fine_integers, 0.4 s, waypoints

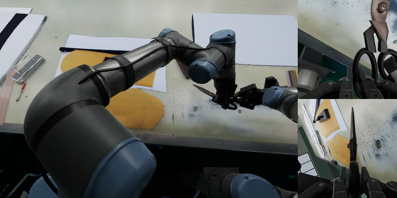R 369 -371 157, 18 88 -44, -39 -35 -85, 25. L 327 -328 164, -40 -34 -85, 63 -78 1, 10. Camera 74 7 759, 43 0 -90, 1 -100 0
36945,-37098,15722,-19625,5199,724,2499,32746,-32836,16388,26851,9477,-7588,1038

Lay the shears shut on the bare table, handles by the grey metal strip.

36006,-41823,18247,-19673,5155,662,4182,32859,-32882,16263,26877,9497,-7609,0
